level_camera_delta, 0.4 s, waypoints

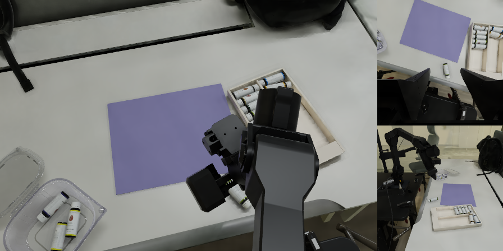R 76 556 190, -15 94 32, 86 -3 51, 62. Camera 747, 0 89 45, 100 1 0

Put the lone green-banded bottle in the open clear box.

R543590499463477479487
